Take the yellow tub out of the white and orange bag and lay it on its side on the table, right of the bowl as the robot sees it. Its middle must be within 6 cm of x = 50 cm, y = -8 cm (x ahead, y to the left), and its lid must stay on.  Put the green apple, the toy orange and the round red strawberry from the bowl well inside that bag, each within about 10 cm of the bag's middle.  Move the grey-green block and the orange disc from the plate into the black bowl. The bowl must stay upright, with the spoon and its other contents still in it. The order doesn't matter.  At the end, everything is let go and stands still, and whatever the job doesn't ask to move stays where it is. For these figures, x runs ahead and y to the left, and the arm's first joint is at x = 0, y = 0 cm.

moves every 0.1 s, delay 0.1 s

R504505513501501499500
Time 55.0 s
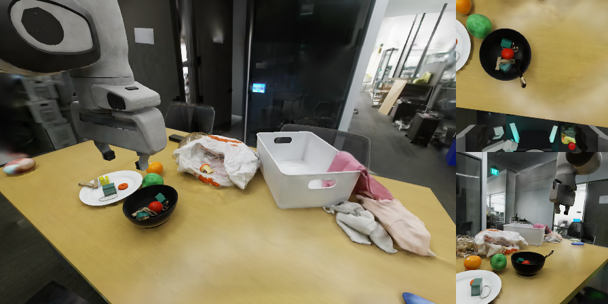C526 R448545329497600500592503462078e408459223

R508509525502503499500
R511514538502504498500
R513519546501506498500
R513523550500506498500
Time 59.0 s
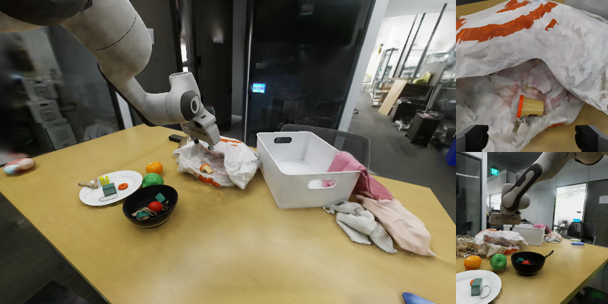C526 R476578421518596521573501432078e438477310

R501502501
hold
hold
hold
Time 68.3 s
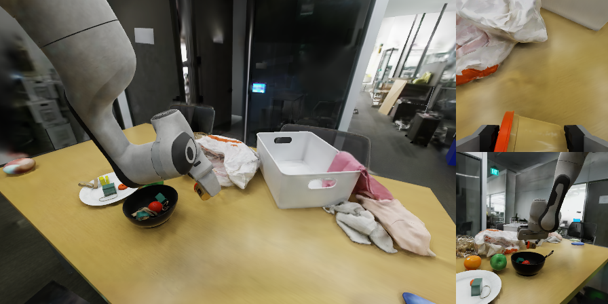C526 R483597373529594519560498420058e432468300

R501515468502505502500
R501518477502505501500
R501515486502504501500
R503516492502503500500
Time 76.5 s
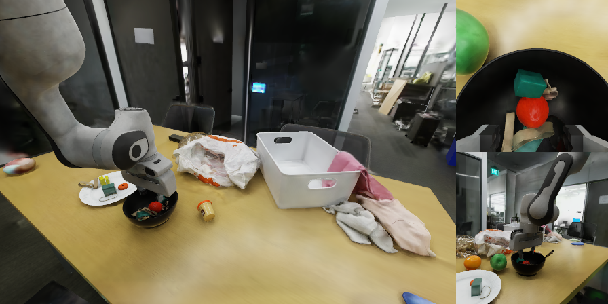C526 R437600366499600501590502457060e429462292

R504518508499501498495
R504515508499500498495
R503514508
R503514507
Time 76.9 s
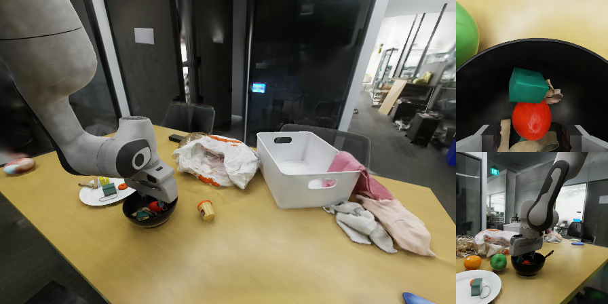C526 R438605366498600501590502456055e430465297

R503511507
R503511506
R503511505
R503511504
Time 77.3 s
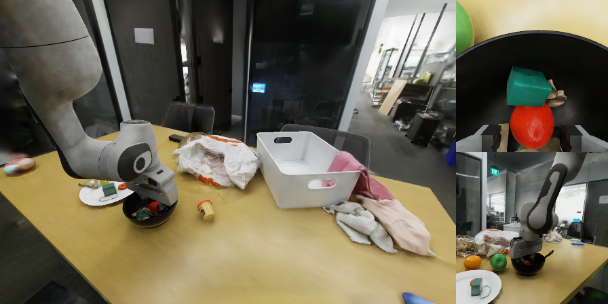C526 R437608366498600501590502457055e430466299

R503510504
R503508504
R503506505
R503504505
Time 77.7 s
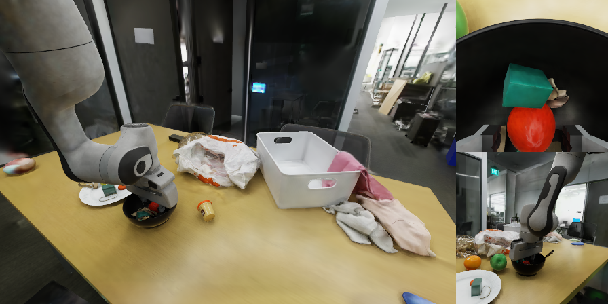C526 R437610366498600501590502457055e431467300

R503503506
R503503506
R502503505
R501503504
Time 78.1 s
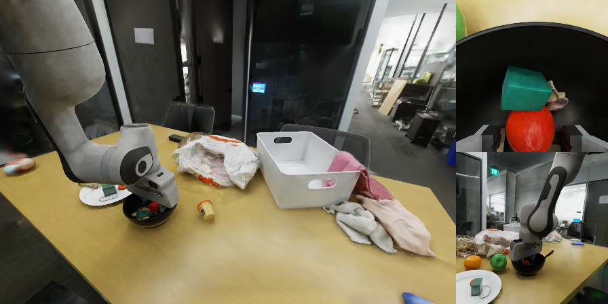C526 R438610367499600501590501457055e431468301

R501502502
hold
hold
hold
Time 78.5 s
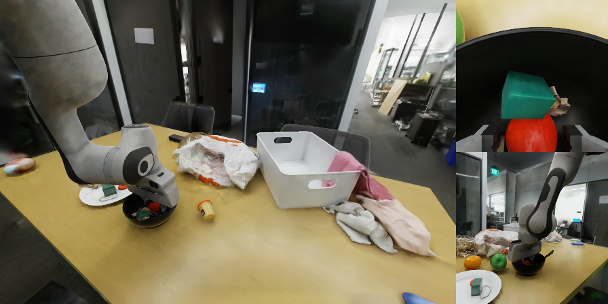C526 R438611368500600501590500457055e430469302

R500498499
R500498499
R500498499
R500498499
R500498499
R500498499
R500498499
R500498499
R500498499
R500498499
R500498499
R500498499
R500498500
R500498500
R500498500501500500495
R500498499501500500495
R500499499500500500495
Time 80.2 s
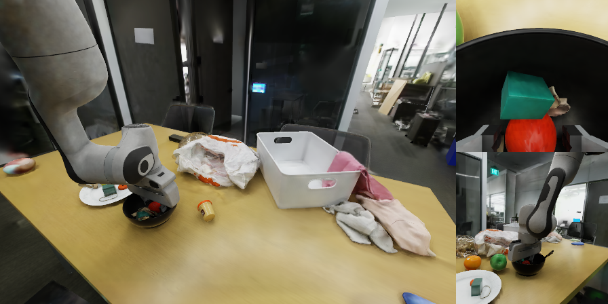C526 R438611368500600500590500457050e430469302

R500499499500500500493
R499500498500500500493
R499500498500500500493
R499500498500500500495
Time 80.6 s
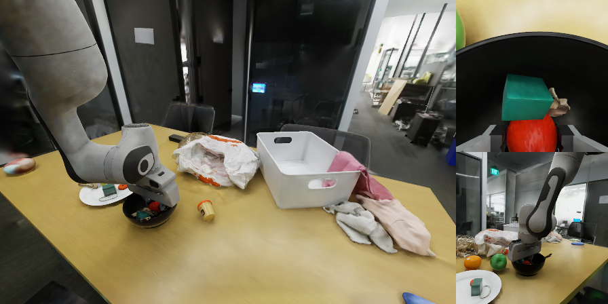C526 R438611368500600501590500457043e430468302

R499500498500500500495
R499491495500500500506
R498482492
R498473493
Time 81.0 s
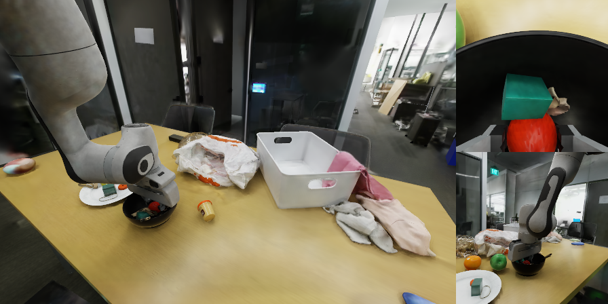C526 R438610367500600500590500457043e430468301

R499466494
R500460497502502499500
R501457500504503498500
R508458512507506496500
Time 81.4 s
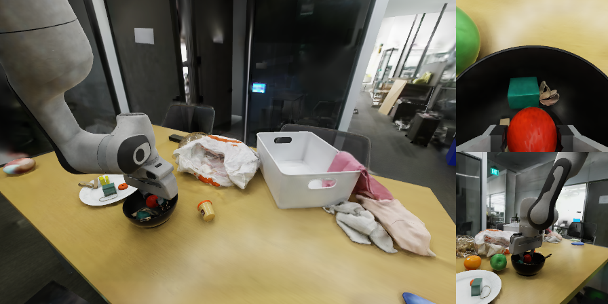C526 R439601367501600501590499456043e429463294

R515460522510508494500
R522474532510508493500
R525487539510507494500
R526497545509506494500
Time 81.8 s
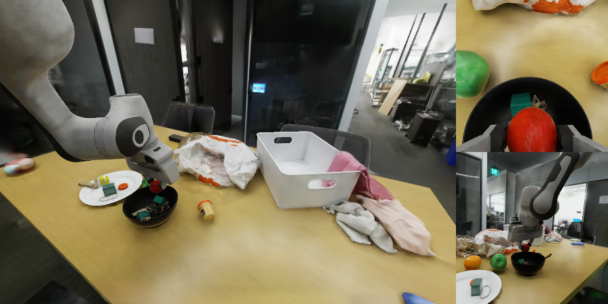C526 R443589372508599509587498450043e427459287

R519505539507504496500
R519511543507504496500
R521514547507505496500
R525515552508505495500
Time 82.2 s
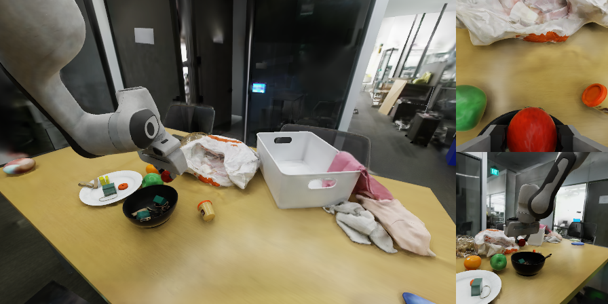C526 R450586380514598516583497445043e428460289

R520514545507504496500
R521514547507504496500
R522514548507504495500
R525512553508504494500
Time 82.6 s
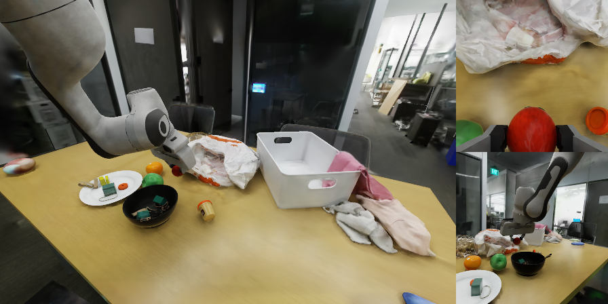C526 R456586390519596521580498440043e429464296

R520513545507503495500
R521513546507503495500
R522514548508504494500
R526512552509504493500
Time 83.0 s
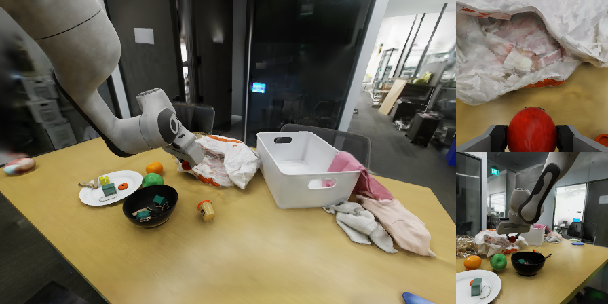C526 R463586400524594526577498436043e429469302

R521512545507503494500
R521516546507503494500
R522518548508503494500
R526520552510504493500
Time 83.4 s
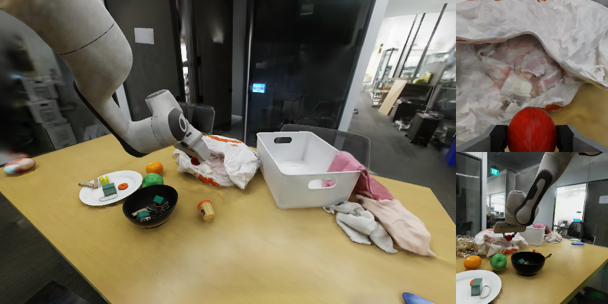C526 R470587410530591530573498432043e429474309

R520519544508503493500
R520528542508503493500
R518534540508502493500
R517536537508502493500
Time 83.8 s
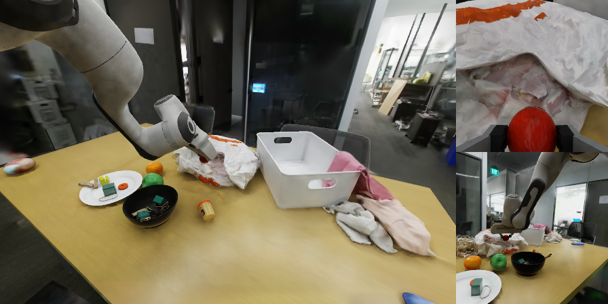C526 R477590419536587534569500427043e428482316

R516537534506500494500
R513536530504499495500
R510531528503498497500
R507524524503498498500
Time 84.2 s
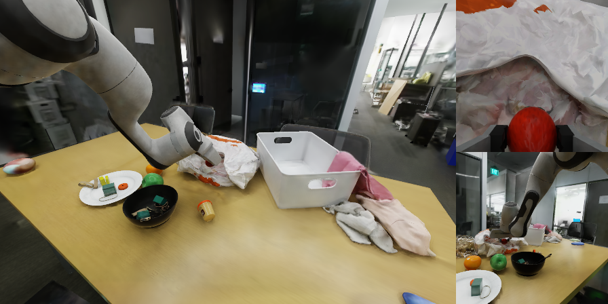C526 R482598425540584536567499426043e428491323

R506520521503498498500
R505519519503498499500
R503518518503498500500
R502519517503498500500
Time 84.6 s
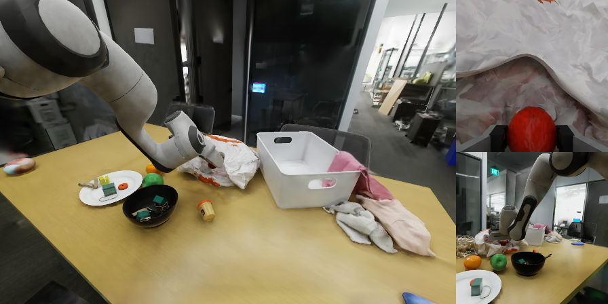C526 R484602427542584536567498426043e429496326

R502519517503498500500
R502520517503498500500
R501519517503498500500
R499517516503498500500
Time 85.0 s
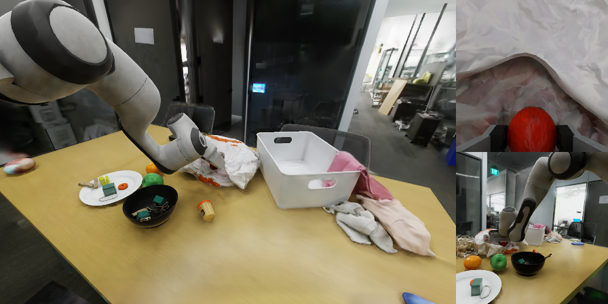C526 R486604428542583536567498426042e430498327

R498514514503498500500
R497512513503498501500
R497511513503498501500
R497511512503498501500
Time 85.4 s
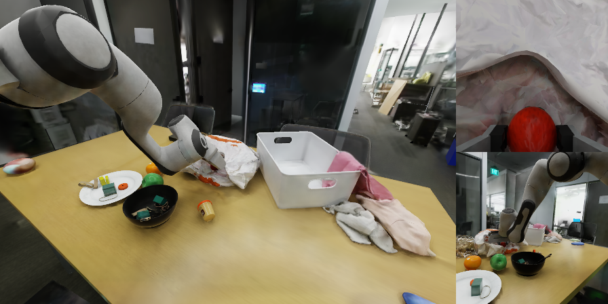C526 R486606429542583536567498426042e430500328

R498510510
R499508507
R500505504
R500500502
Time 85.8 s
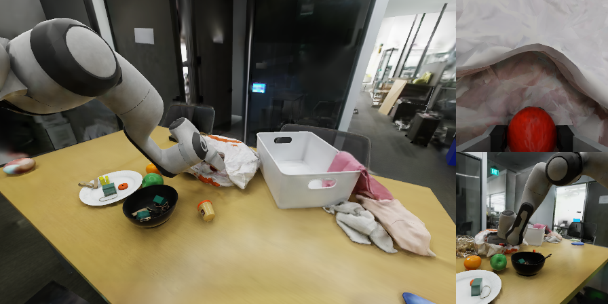C526 R485609432541583538568501426042e430503329

R500497500
R500496499
R500497498
R499498498
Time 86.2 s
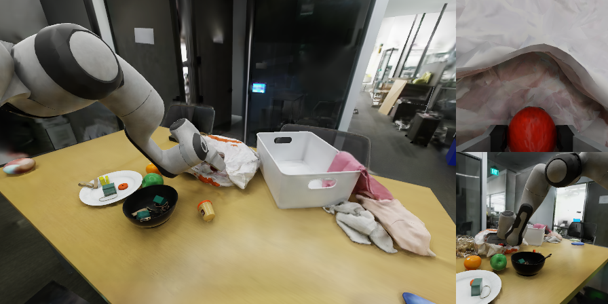C526 R486609433541582539569501427042e431504329

R499498497
R499498498
R499498498
R499498497
R499498497
R499498497
R499498497
R499499497
R499499497
R499500497
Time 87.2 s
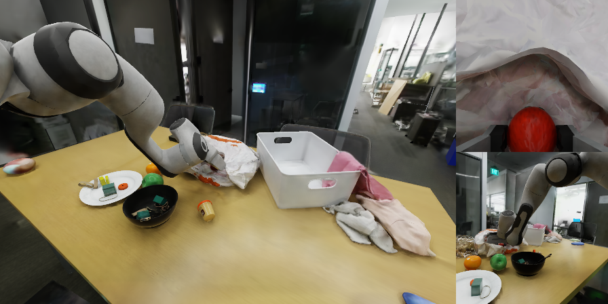C526 R486608433541582539568501427042e431504329

R499500498
hold
hold
hold
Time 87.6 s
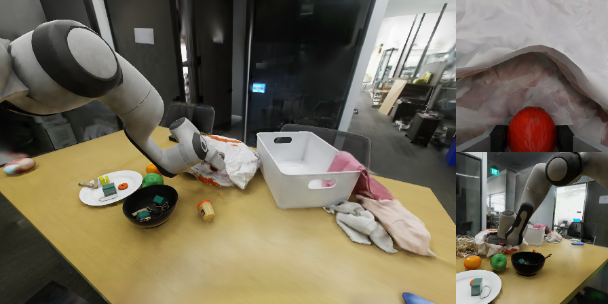C526 R485608432541583539568501427042e431503329

hold
R500500500500501500517
R500500500500501500517
R500500500500501500513
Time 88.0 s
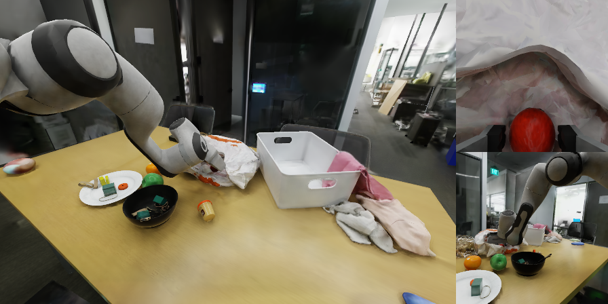C526 R485608432541583539568501427054e431503329

hold
hold
hold
hold
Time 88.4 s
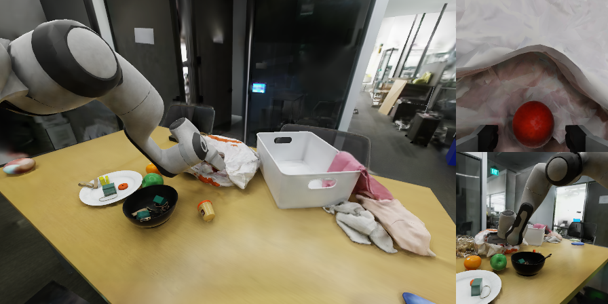C526 R485608432541583539568501427060e430503329

hold
R495490496
R490481492
R486471487
R483465482
R476459478497500503500
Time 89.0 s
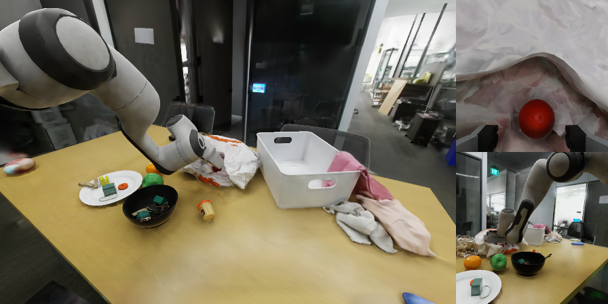C526 R483604431541583539569501427060e429499327

R470456475493499506500
R463460479491498508500
R459465484490497509500
R459472488491497509500
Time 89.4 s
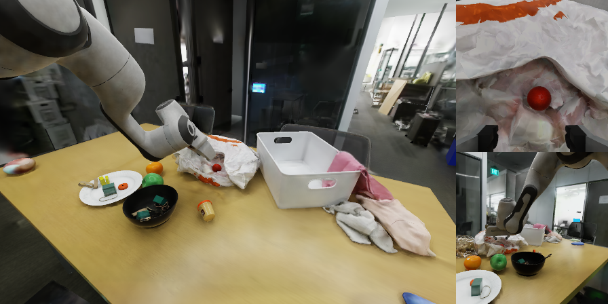C526 R473592426537587533568500427060e426487321

R459481493492497509500
R459487496492497509500
R460491499492497509500
R460494501492497508500
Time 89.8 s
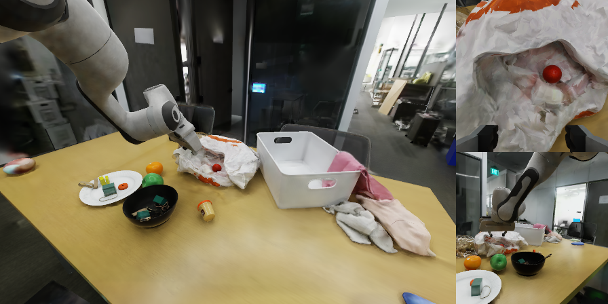C526 R458585424527593525570499428060e425479315

R461496503493497508500
R462497506493497508500
R463502508493497508500
R463506510493498508500
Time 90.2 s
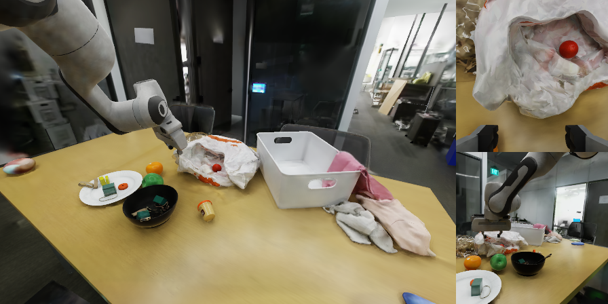C526 R443584423518597517572499430060e423477313

R464509511493498508500
R466514512494498508500
R471518514495498507500
R477520515495498506500
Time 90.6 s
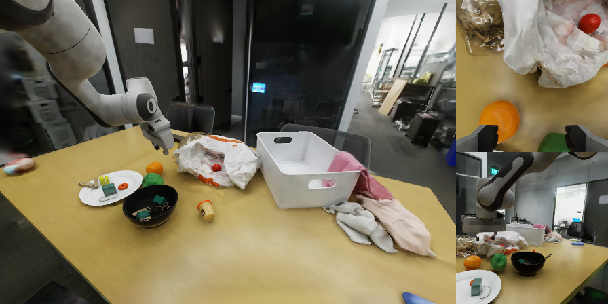C526 R429585422509599509573499432060e421478313

R483520516496499505500
R490518517497499503500
R493515517498500503500
R495514516
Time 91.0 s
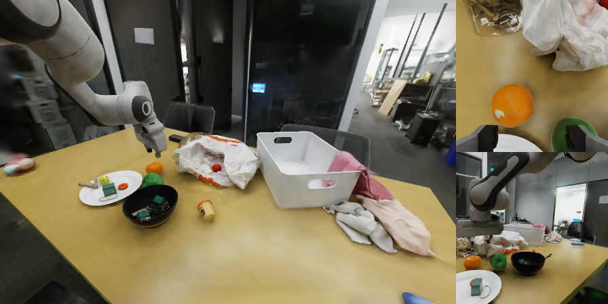C526 R421588422504600503574499433060e420480316

R496512515499500502500
R497512515
R497511514500500502500
R497511515500500502500
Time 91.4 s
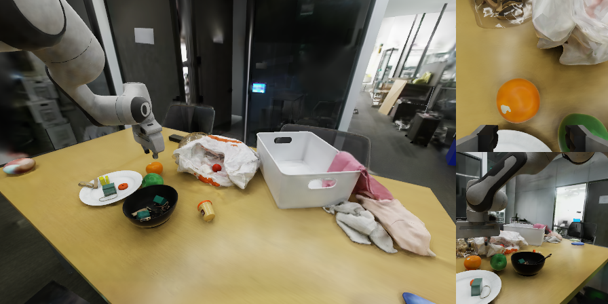C526 R418589422502600501574499433060e420482317

R497512514499500502500
R500511514
R503510514
R505509514
